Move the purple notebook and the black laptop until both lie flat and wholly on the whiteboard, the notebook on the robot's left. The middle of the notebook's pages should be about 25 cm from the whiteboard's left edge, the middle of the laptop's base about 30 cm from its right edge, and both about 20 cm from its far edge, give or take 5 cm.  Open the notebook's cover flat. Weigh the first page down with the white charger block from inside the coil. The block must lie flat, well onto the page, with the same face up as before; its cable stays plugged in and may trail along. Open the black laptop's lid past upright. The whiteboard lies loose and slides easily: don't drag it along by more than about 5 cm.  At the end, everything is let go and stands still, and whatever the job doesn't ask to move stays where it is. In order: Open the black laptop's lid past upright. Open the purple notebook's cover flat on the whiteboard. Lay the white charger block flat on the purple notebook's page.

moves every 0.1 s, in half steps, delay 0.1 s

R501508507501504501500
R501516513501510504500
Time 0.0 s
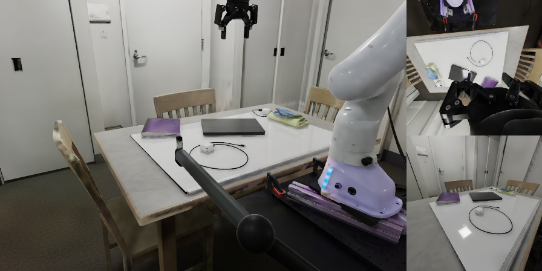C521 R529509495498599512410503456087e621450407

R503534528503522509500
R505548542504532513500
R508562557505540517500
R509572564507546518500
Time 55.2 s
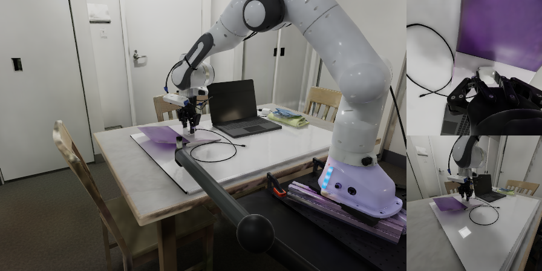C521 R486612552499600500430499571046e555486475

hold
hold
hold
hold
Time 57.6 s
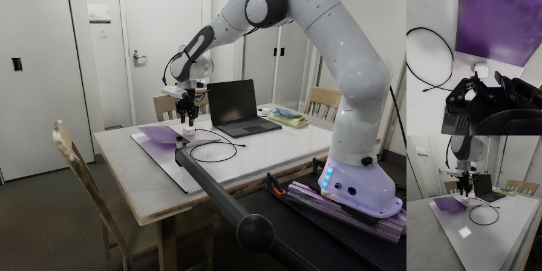C521 R484602555498600502431497572048e557483474

R462492573520508517460
R454514584525508520466
R448526593527510521475
R444530591525510520485
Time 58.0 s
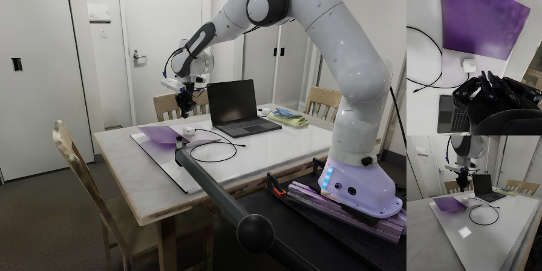C521 R479597565489599514435483574004e557483475

R441534594525510520495
R438534597524510521500
R441534591522508520500
R440536593522508520500
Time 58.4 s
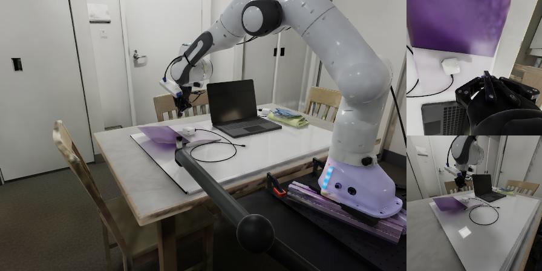C521 R474599575483596523440471574000e555490478

R437538595522508520500
R441536586521508519500
R448544573517506517500
R453550563514504514500
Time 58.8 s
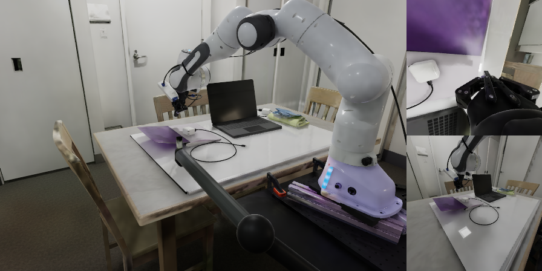C521 R468603586478592533445460574000e552500482

R461558549511502511500
R466562539510502510500
R471566531507500507500
R476566524506500509500
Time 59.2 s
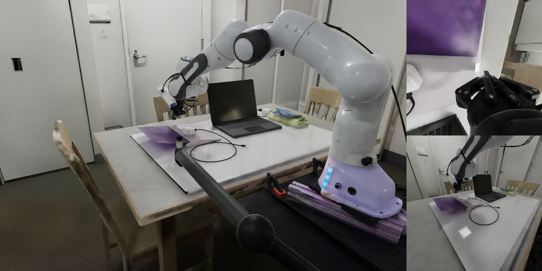C521 R465610591476590536447457573000e551509485

R483552511504500507500
R490538498504500507500
R496522487504500507500
R500512477504500507500
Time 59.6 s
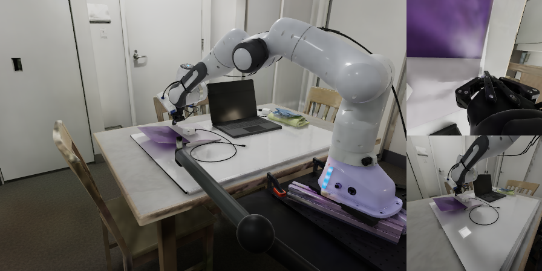C521 R464616592475590537447456572000e550515486

R507510468503500506500
R515508458
R515502461
R516498459
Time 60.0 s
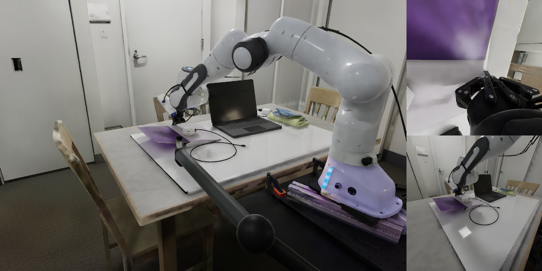C521 R465618591474588539448453571000e550514485

R517498458
R517502458
R516504462
R517506461
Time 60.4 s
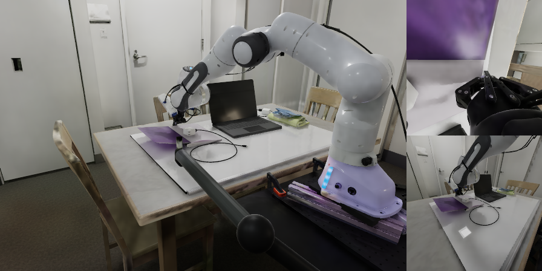C521 R466617588474588539448453571000e550510484

R517508461
R519510459
R519510459
R516510462
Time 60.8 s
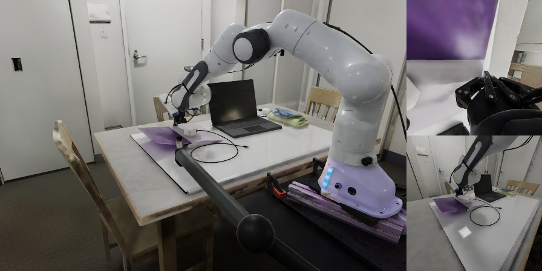C521 R467616587473588539448452571000e550508483

R515512466
R513512468
R512514472
R510514473
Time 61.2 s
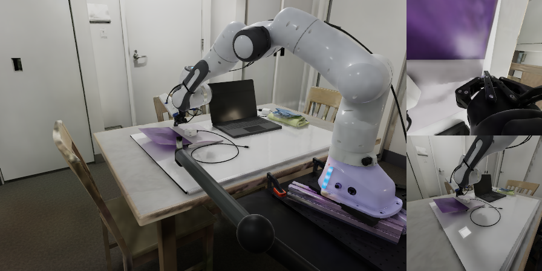C521 R467616585473588539449453571000e550506482

R510514473
R510514476
R509514477
R509516480
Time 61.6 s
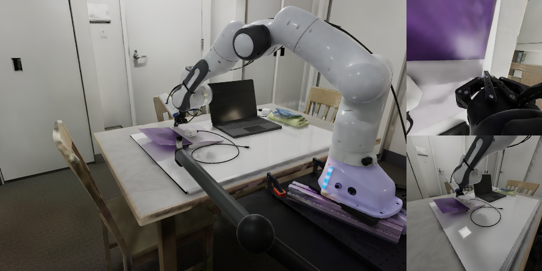C521 R468616584472588539450452572000e550505482

R507516485
R507516487
R506516489
R507516490
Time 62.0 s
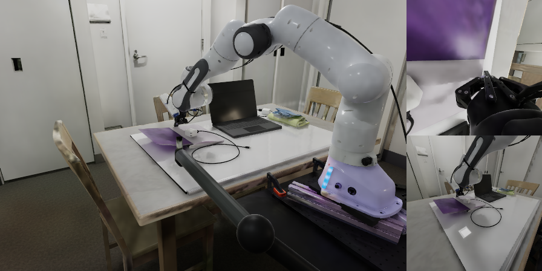C521 R468616583472588539449452572000e550504481

R507516490
R507516490
R501494499
R497474506
R497442506
R497410506
R506374497499500499540
